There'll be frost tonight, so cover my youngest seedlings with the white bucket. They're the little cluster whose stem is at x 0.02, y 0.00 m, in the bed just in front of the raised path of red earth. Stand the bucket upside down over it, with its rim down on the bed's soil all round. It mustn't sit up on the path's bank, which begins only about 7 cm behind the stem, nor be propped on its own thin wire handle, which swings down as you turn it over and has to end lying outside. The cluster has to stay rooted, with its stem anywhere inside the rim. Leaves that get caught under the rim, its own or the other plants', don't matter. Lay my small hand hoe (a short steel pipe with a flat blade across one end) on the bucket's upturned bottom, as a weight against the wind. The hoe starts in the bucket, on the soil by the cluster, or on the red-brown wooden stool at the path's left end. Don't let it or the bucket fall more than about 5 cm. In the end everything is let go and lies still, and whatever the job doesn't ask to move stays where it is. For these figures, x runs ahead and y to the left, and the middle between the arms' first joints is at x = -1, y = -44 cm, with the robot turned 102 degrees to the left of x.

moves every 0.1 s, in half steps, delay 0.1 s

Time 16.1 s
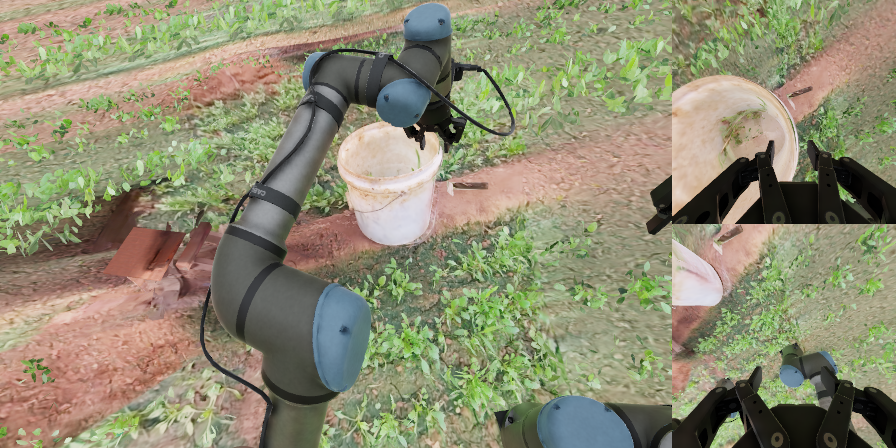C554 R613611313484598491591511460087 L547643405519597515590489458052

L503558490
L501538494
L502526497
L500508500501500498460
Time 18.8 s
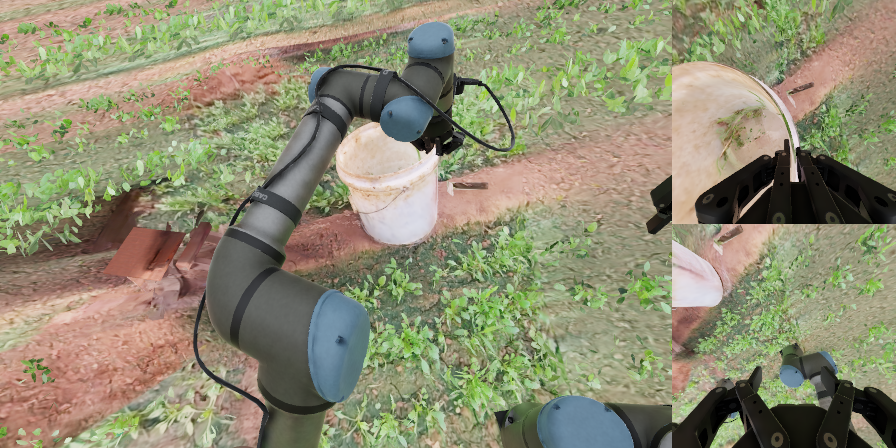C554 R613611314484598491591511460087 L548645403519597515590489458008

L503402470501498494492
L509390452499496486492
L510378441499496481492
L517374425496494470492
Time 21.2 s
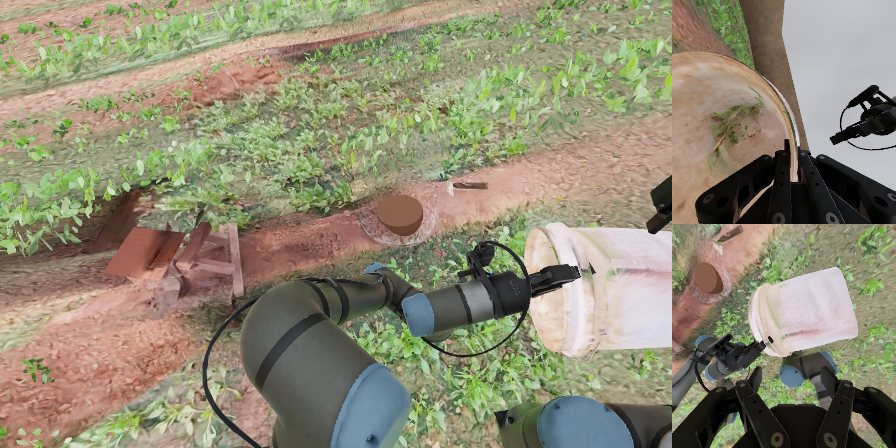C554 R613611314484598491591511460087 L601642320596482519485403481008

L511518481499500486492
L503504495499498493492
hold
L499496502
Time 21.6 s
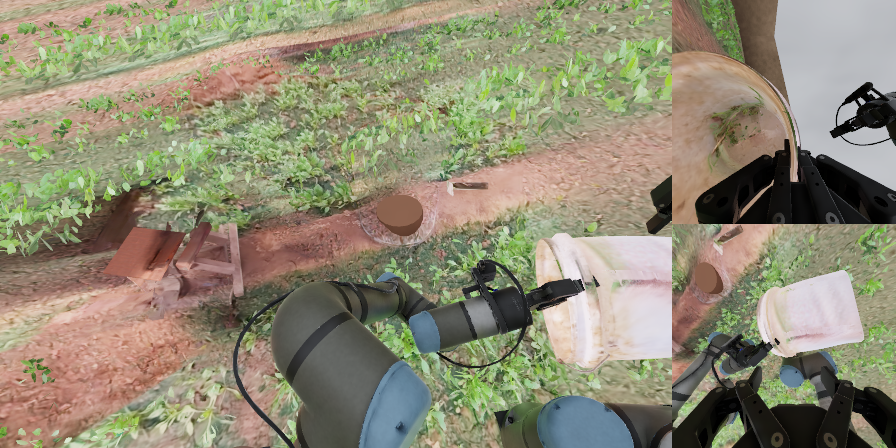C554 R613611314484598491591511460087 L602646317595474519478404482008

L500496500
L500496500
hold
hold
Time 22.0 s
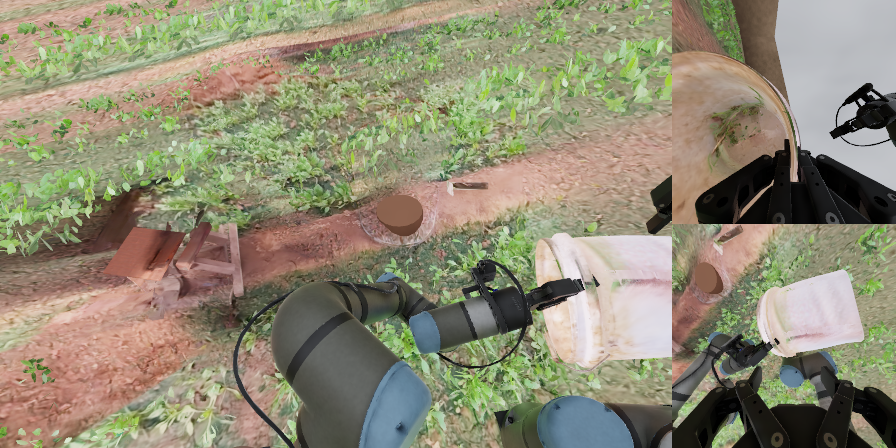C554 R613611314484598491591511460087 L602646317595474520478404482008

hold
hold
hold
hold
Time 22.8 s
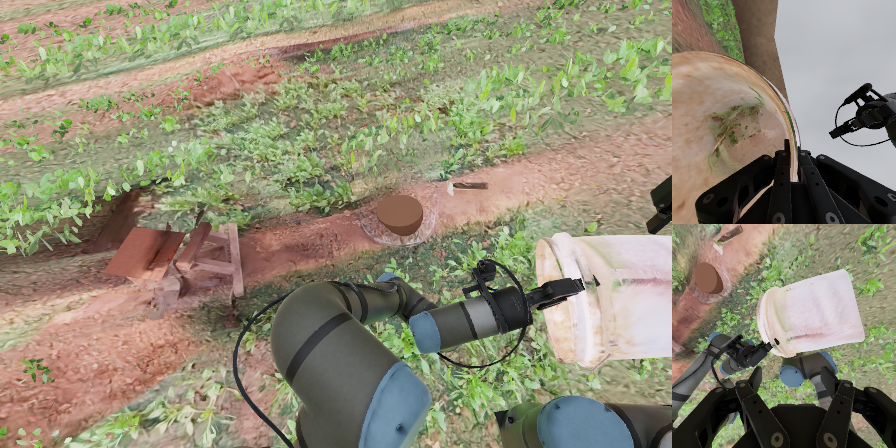C554 R613611314484598491591511460087 L602645317595474520478404482008

hold
R495502502 L488502500
R489504503 L479506500501502498492
R475510504 L453514501499506497492
R465512505 L438520504498510495492
R453516506 L414530506496512495492
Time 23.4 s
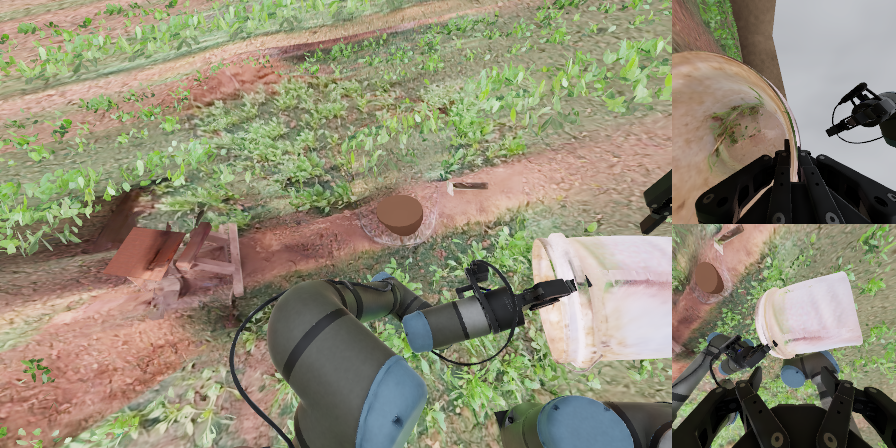C554 R610612314484598491591511460087 L597646317595473517476405482008

R449516508 L403530505497514494492
R445520508 L394534509497516494492
R445520508 L393528511498516492492
R443520507 L394528513496516491492
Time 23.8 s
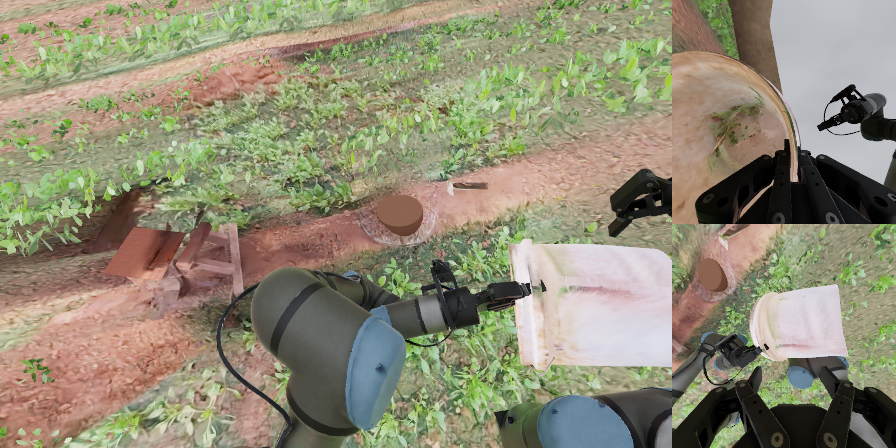C554 R601615315484598491591511460087 L580650318594468509470406486008

R443518507 L396528513495518493492
R442518509 L399526516496516491492
R445520508 L400528519496516491492
R445520508 L404530519496512491492
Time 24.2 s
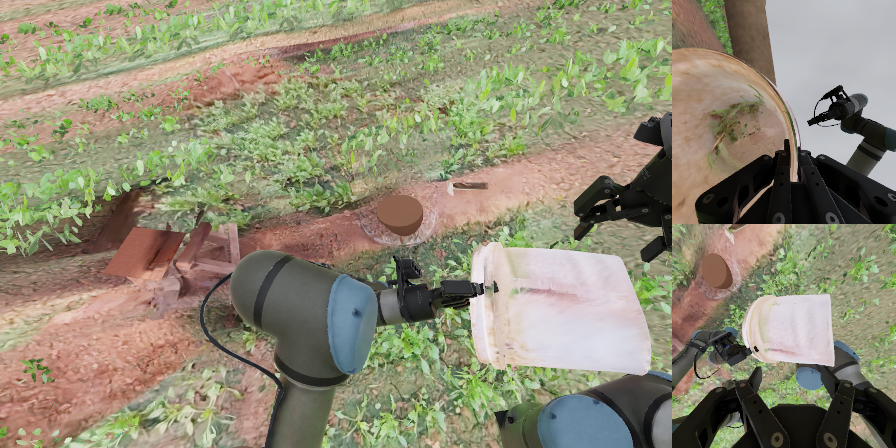C554 R591618317484598491591511460087 L561654320593463500463408491008

R445520508 L409530520495510493492
R443518507 L417530520495508493492
R443518507 L421530522495508493492
R443518507 L427530523496506495492
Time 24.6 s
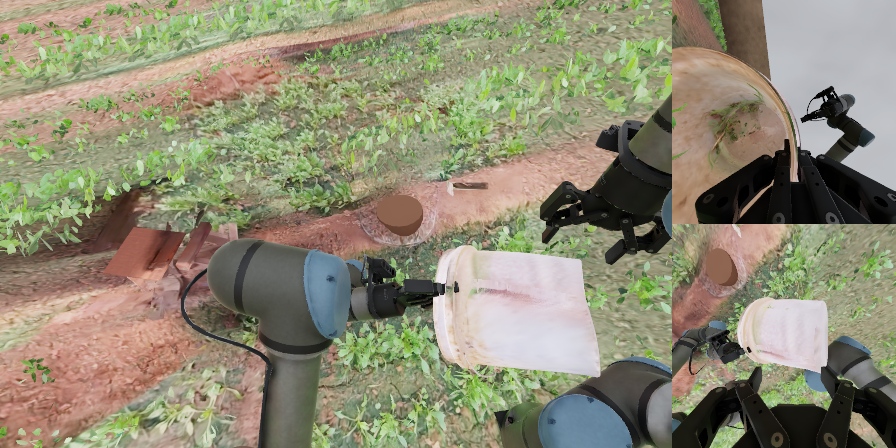C554 R581622318484598491591511460087 L545659323590458495457410495008

R445520508 L431532521496504495492
R445520508 L436528519496504495492
R445520508 L440526517496504495492
R449518508 L450526515
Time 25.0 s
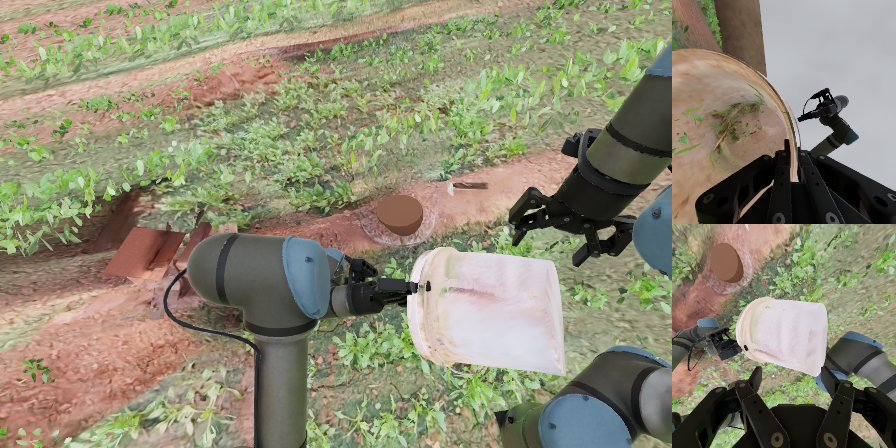C554 R571625320484598491591511460087 L533663326589454492454411498008

R455516507 L456524512497502498491
R468512505 L471518507498500499490
R477508503 L478514506497500498489
R490506501 L492510502497500501488
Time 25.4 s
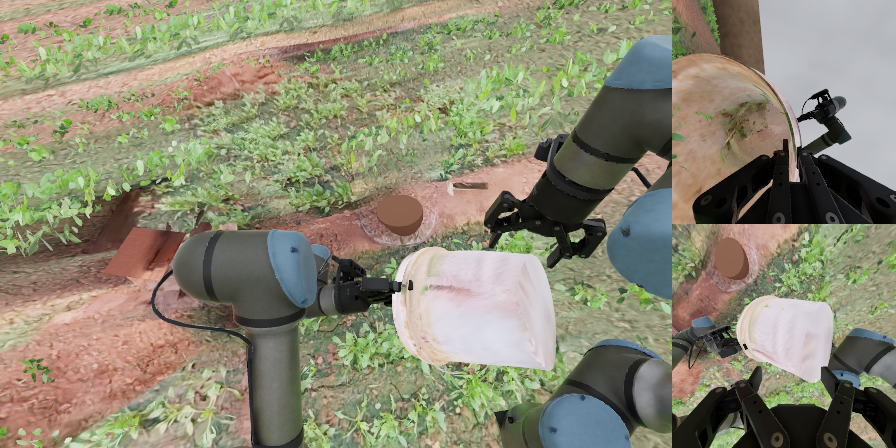C554 R564628321484598491591511460087 L526666328588452492452412499012

R496502500 L496508503497500501488
L502506501
L502506501
L502506501
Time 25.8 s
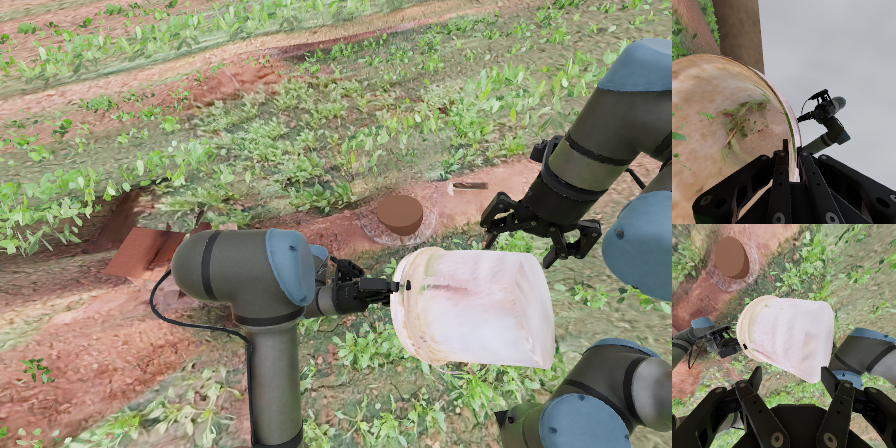C554 R563628321484598490591511460087 L525666329587452492452412499012

L500506500
L500506500
L500506500
L502506501
L502506501
L502506501
L500506500
L500506500
R502512501 L500506500
R503524499501498503500 L502506501
R504548500503494506500 L502506501
R507564499504492509500 L502506501
R505566498502492508500 L500506500
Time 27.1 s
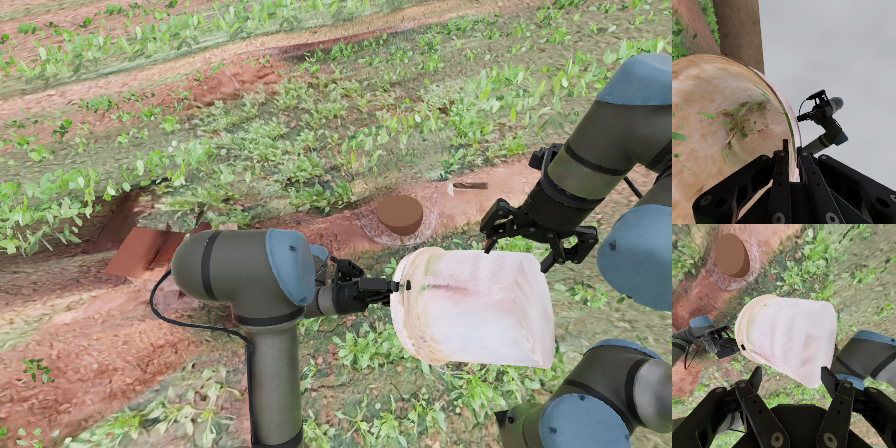C554 R564633321482598491592513462087 L525666329587452492452412499012

R502558497502496505500 L500506500
R495546497 L500506500
R493542496 L502506501
R492530498 L502506501
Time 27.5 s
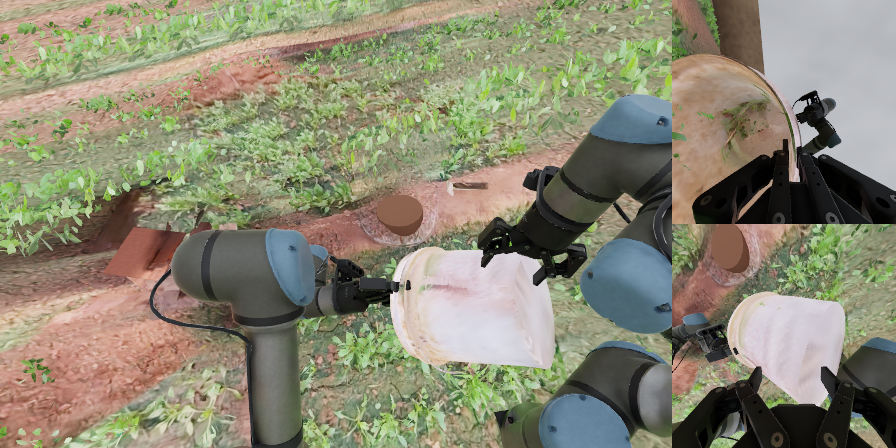C554 R564643321479597492592517465087 L525667329587452492452412499012

R494522499 L502506501
R497512501 L500506500499500502540
R500506500 L500506500499500502540
L500506500499500502540
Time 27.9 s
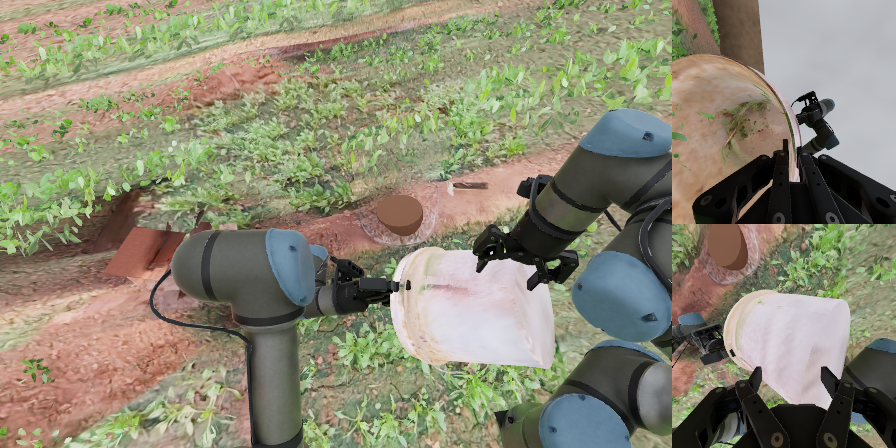C554 R563647320479597492592517465087 L525667329588452492452412499016

L500502500498500499540
L500502500498500499529
L500502500498500499516
hold
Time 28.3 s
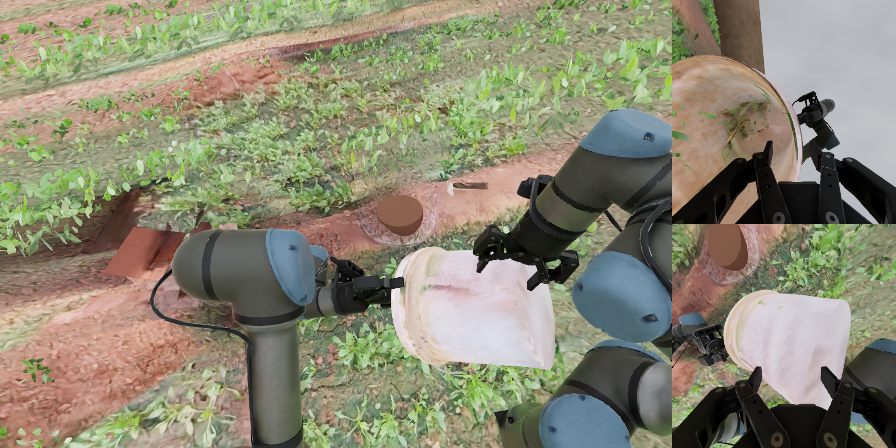C554 R563647320479597492592517465087 L525667329588452492452412500059

hold
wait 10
L492504502503504504500
L484506505503510506500
L460512510509522512500
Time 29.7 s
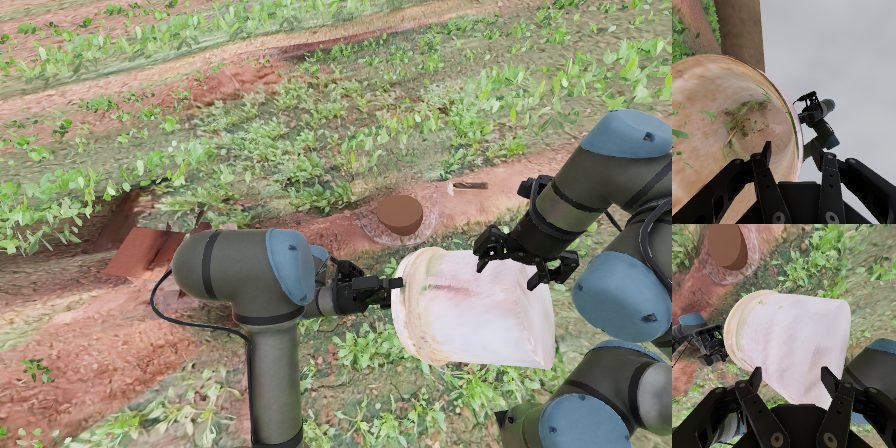C554 R563647320479597492592517465087 L524668329588453491453412501061

L445516512512530516500
R492500502498500492500 L424518512514528524500
R485500506494500485500 L417518508516522529500
R459498516487500465500 L405510497520498541500
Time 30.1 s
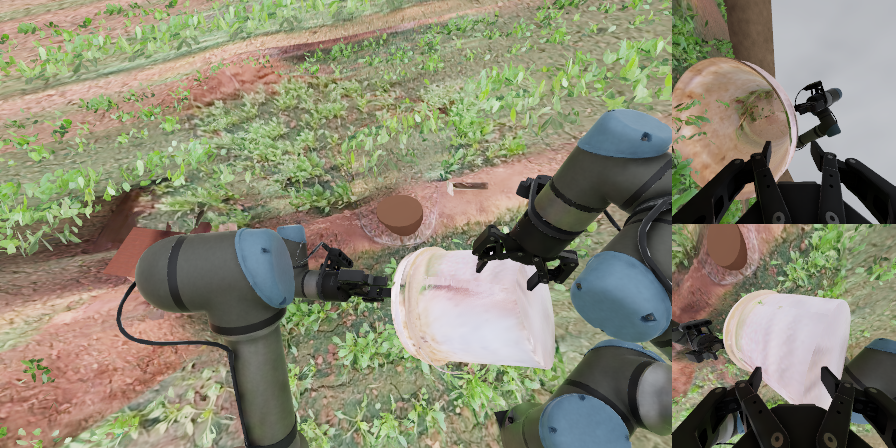C554 R562647320481598491592514464087 L514671330590464474463407501061

R441496524483500453500 L403504489525478546500
R415496532479500447500 L401496481528458548500
R406496536481500452500 L404496483529454546500
R398500539485500462500 L426496486522462538500
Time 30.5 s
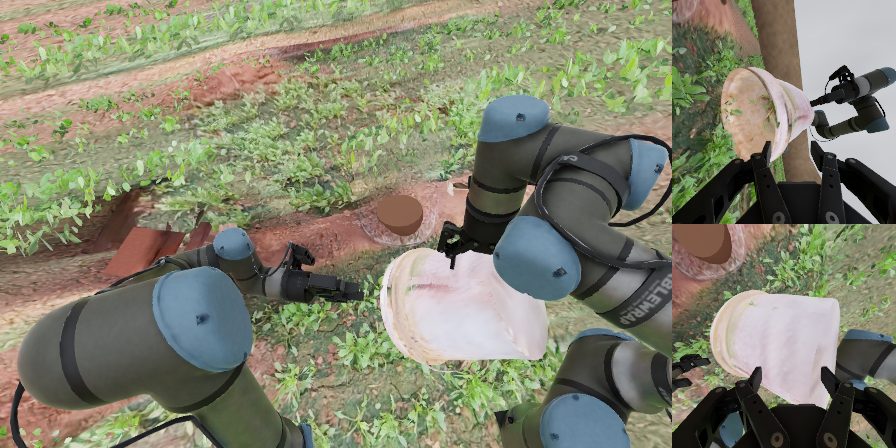C554 R551647325508598480592485464087 L497672328598494483491402484061

R397506540488500468500 L448498491517472528500
R399516540492500477500 L477498496507488513500
R399522541493500480500 L489500499504494505500
R403530537495500484500
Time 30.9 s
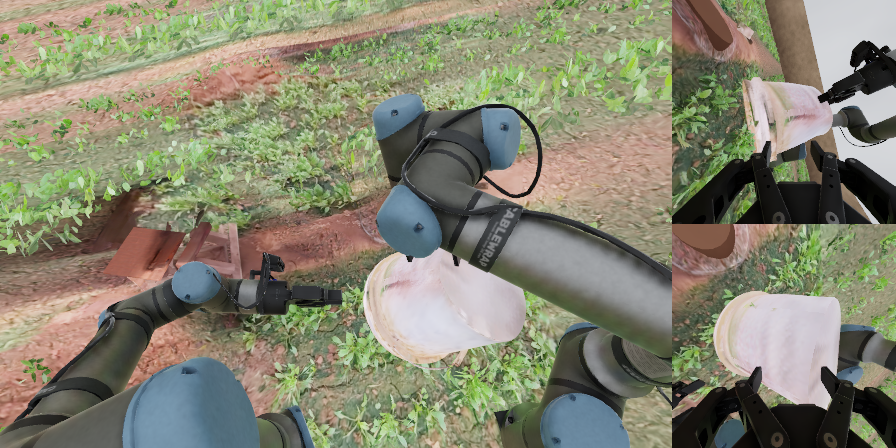C554 R533649332526593473588466466087 L488672326599510499510404475061

R406534536494500483500
R419538530494500485500
R426538529495500488500
R439536523497500489500
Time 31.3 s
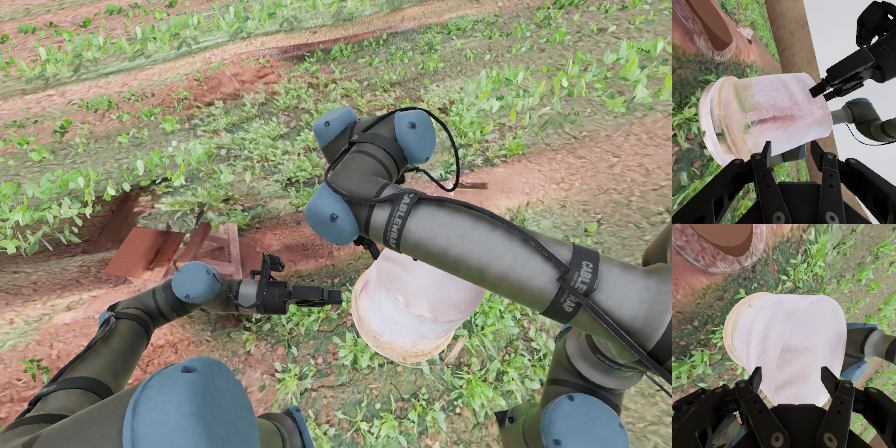C554 R517655338535589470584456468087 L488672326599510499510404475061

R444532521496500491500
R453530517496500491500
R459528516498500492500
R463518513498500495500
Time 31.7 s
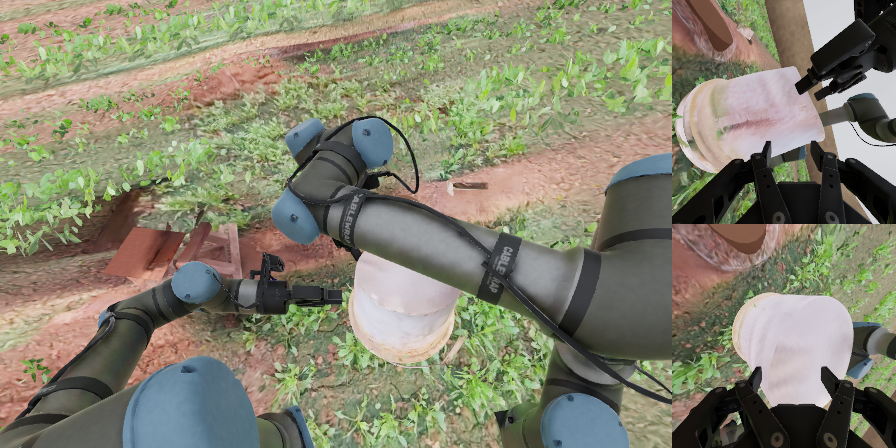C554 R507661342540586468581451469087 L488672326599510499510404475061

R464508514
R467484514
R466470511
R469442510
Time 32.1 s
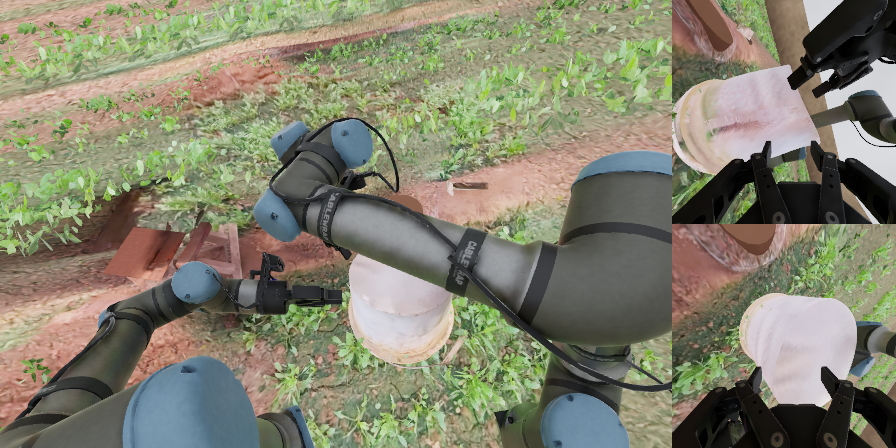C554 R501661344541585467580449469087 L488672326599510499510404475061

R472428509
R480432507
R486452504
R495478502
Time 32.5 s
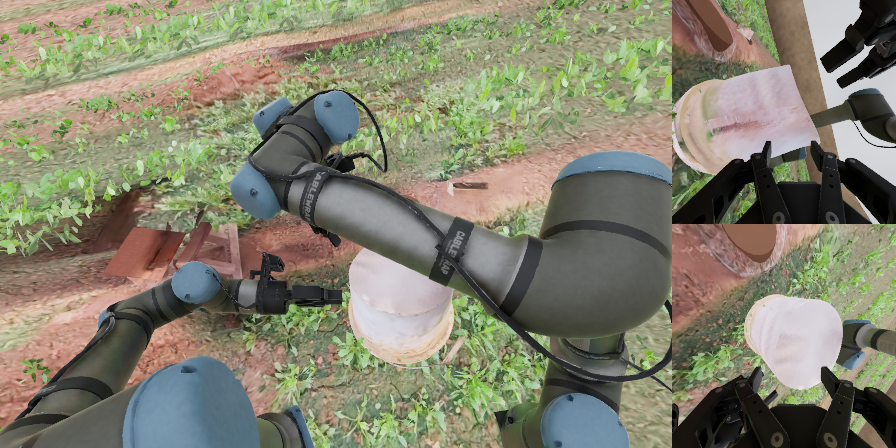C554 R497650346541585468580449469087 L488672326599510499510404475061

R496490503
hold
hold
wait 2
R507504508500494500463
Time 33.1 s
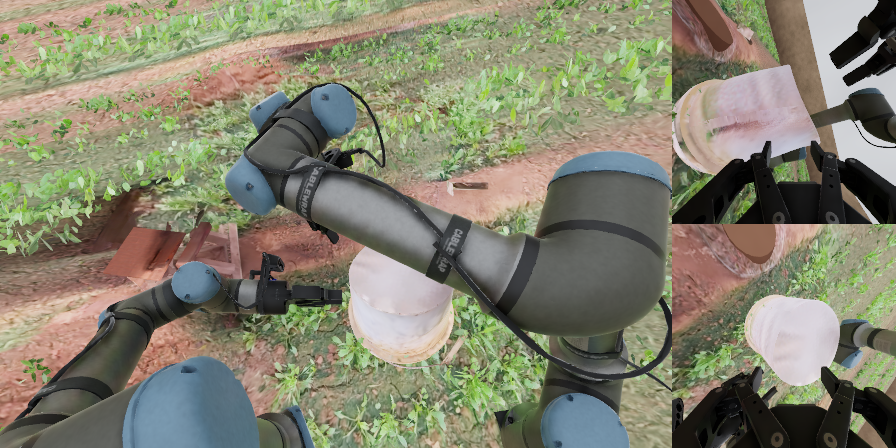C554 R496648346541585467580449469087 L488672326599510499510404475061

R517508519498490503463
R537520544495476509464
R553526564494468515479
R572534589494454519494
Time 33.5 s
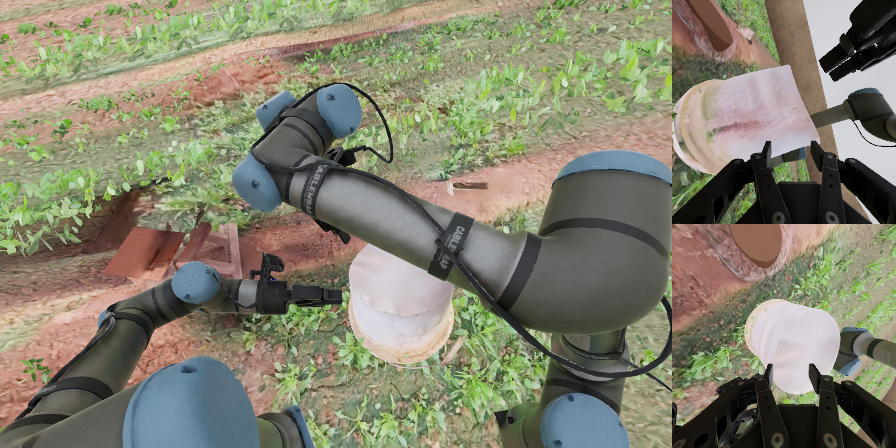C554 R500651351541586470584451477053 L488672326599510499510404475061

R580538598492448523500
R587544606492442523500
R589544607491442525500
R590544606492444523500
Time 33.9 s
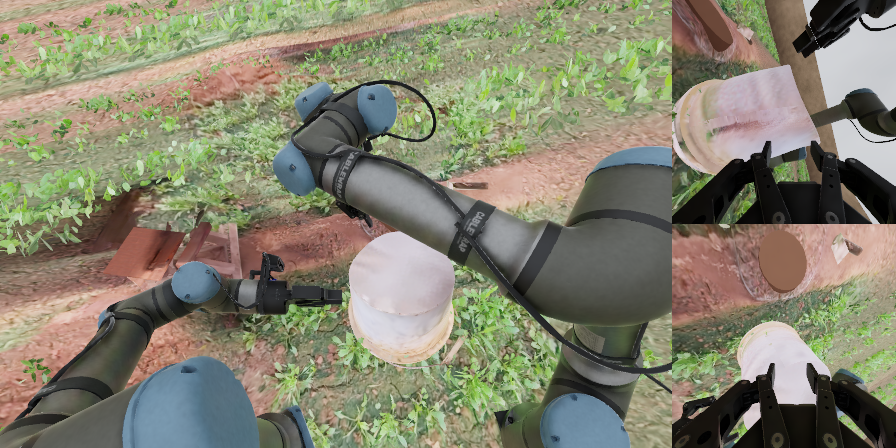C554 R514658369538590478593463509050 L488672326599510499510404475061

R591542604491444525500
R593542600492442523500
R598542599494440522500
R602542592497440521500
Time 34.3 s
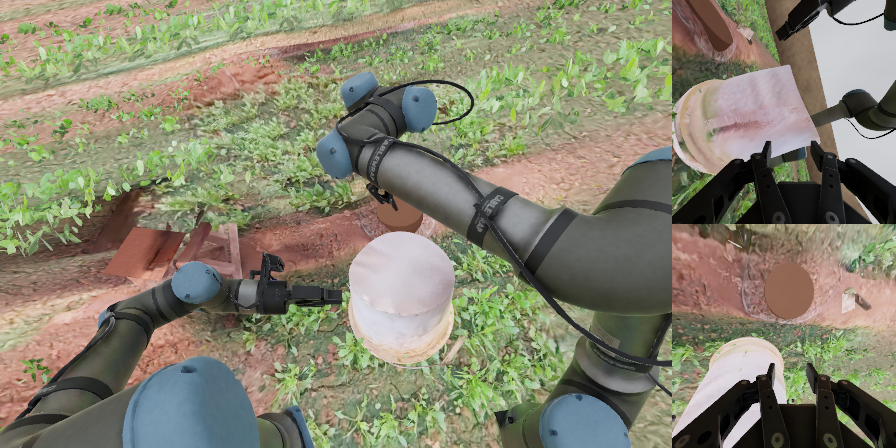C554 R530666387531594485587478543050 L488672326599510499510404475061

R606542589497440521500
R608540586497438521500
R609542587498438520500
R609544584498438520500
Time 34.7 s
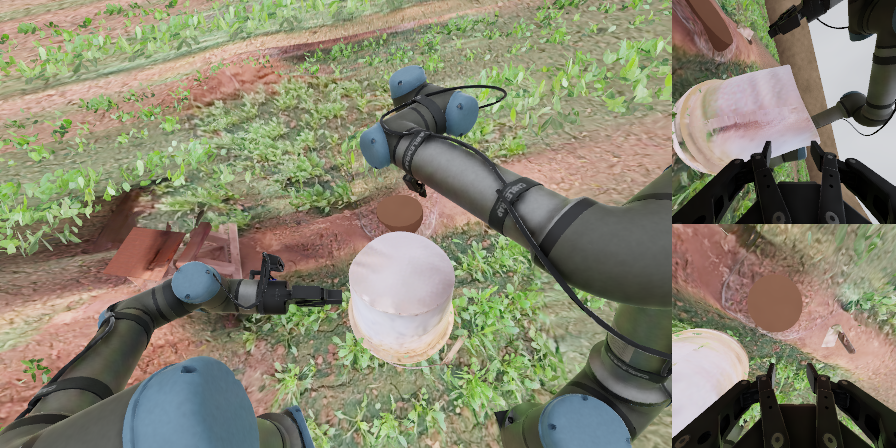C554 R549673404522597494567490574050 L488672326599510499510404475061

R608544586498440520500
R606544585497438521500
R606544585498440520500
R595538576499446518500
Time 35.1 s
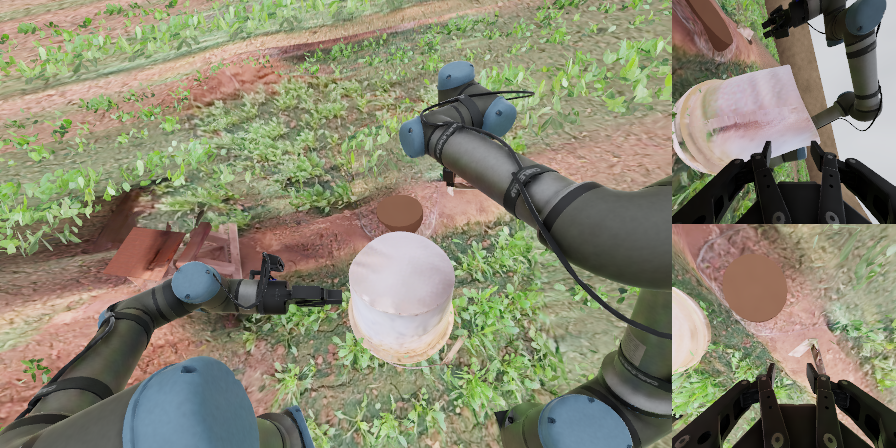C554 R568681419510599499535497594050 L488672326599510499510404475061

R585534569500452516500
R559524547499466513500
R542516535500476509500
R517506514500490504500
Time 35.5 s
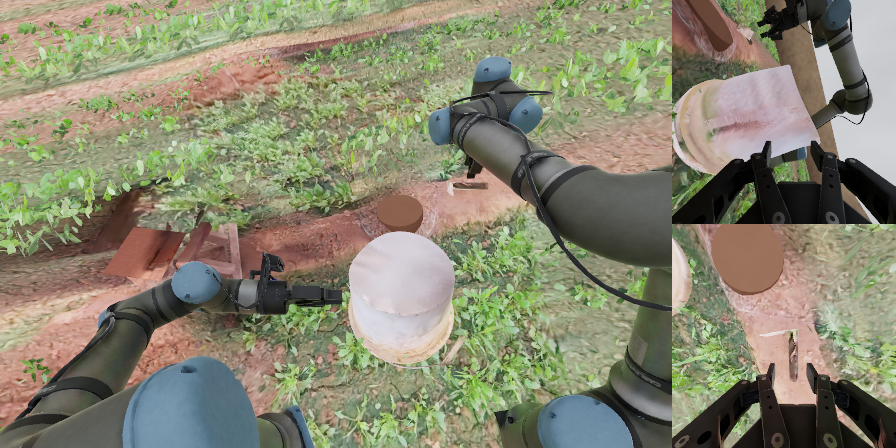C554 R582687430501600500508500600050 L488672326599510499510404475061

R509502508
hold
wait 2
R496506507491500500500
R491510511481500501500
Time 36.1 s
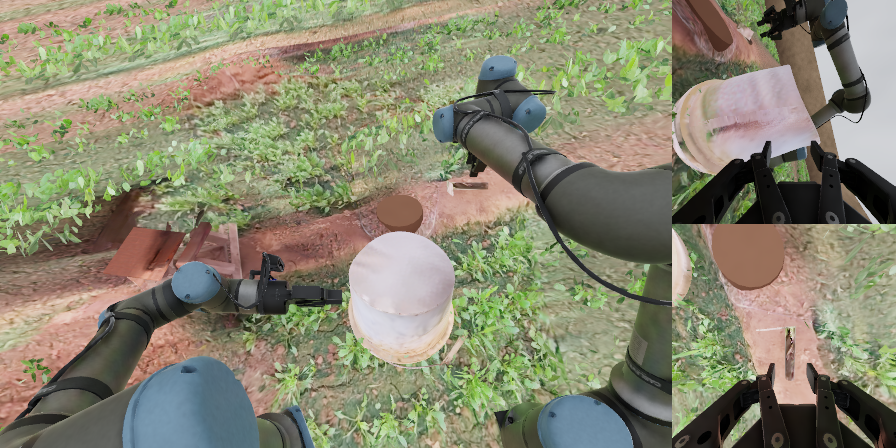C554 R583687432500600500505500600050 L488672326599510499510404475061

R488530516472500500492
R489548512471500502492
R492566502481498501492
R497570494493500501500
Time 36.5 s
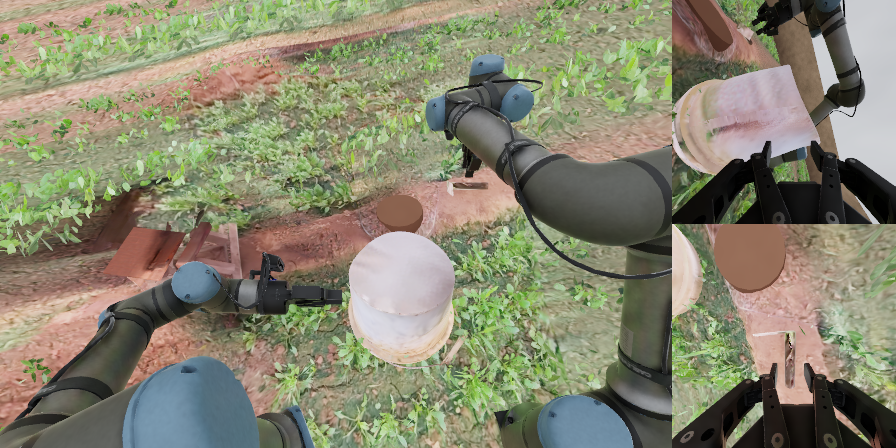C554 R581693434499599485505515599043 L488672326599510499510404475061

R500564488
R498554492
R497536494
R498526495
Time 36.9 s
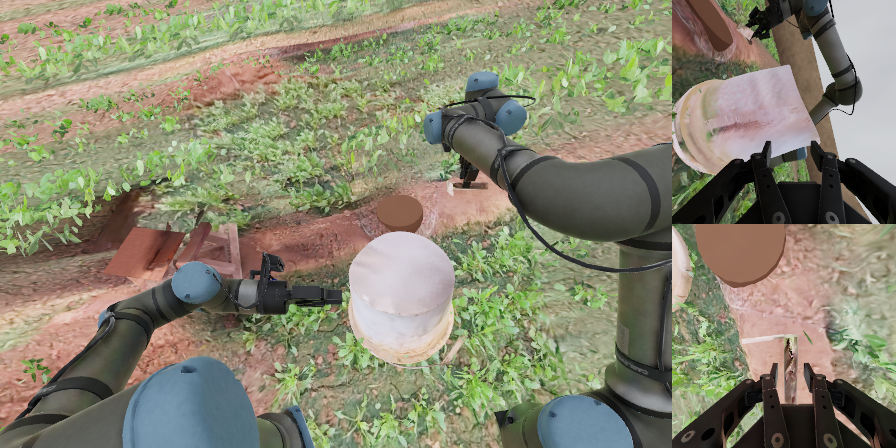C554 R581703432499599483505517598042 L488672326599510499510404475061

R499512497498500499460
R499508497498500499460
R498502499498500499460
R497500501500498500472
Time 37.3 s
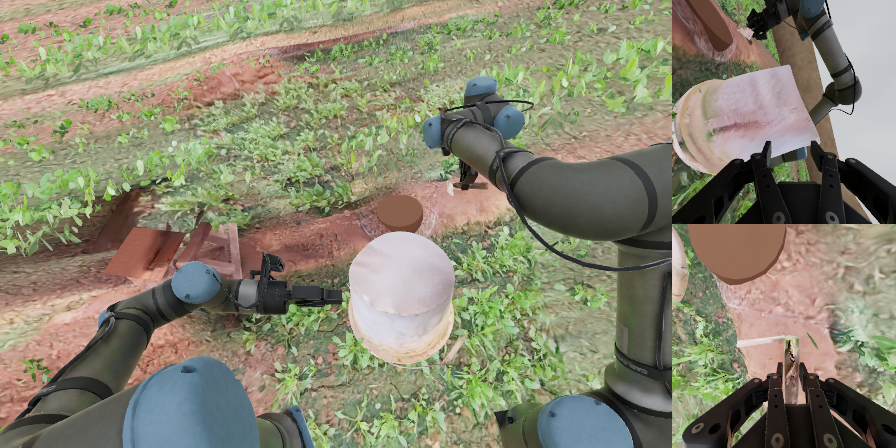C554 R581706432499598483505517598025 L488672326599510499510404475061

R500500500500500500476
R499500502500500500476
R499500502500500500476
hold
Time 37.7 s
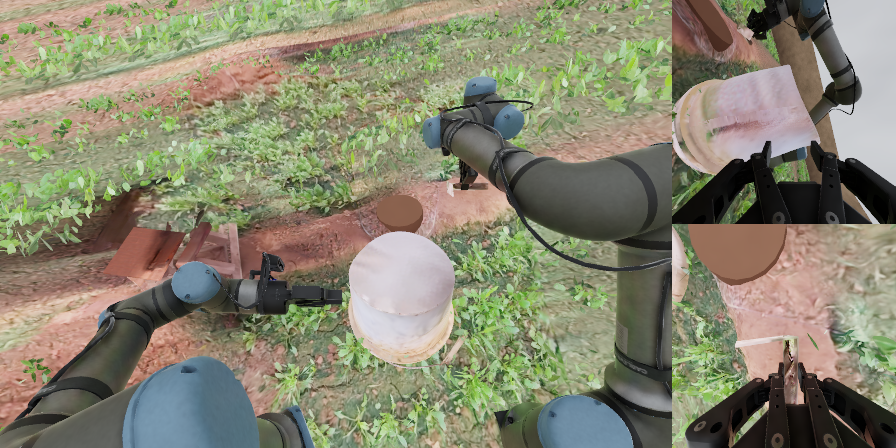C554 R581706432499598483505517598023 L488672326599510499510404475061

hold
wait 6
R500488500
R500476500
R497448496
